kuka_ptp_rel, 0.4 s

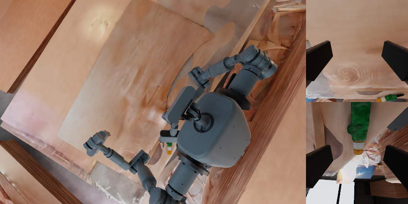R joints -30 107 18 -91 31 88 138, 53 199 72, -27 45 -85, -85 -52 0, 88. L joints -154 -89 102 -112 -6 132 -16, 440 411 118, -4 0 -100, 2 -100 -1, 88. Camera 270 90 1455, 3 -5 -100, -83 -55 0

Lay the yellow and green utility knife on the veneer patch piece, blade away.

R: PTP_REL {A1 -0.52, A2 -1.25, A3 -0.20, A4 1.21, A5 -0.22, A6 -2.50, A7 -0.93}
R: GRIP(72.0)
